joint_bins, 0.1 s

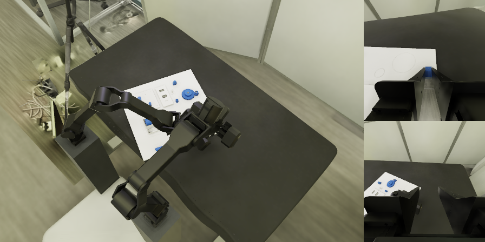R joints -1 70 74 -44 -1 0, 354 -247 284, 76 1 -65, 1 -100 -1, 40. L joints -51 129 84 2 -21 -20, 408 -150 31, 71 -29 -64, -37 -93 1, 9. Camera -127 -505 1178, 37 35 -86, 68 -73 0

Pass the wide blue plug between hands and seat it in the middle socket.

128 128 128 128 128 128 118 129 126 128 126 128 128 0
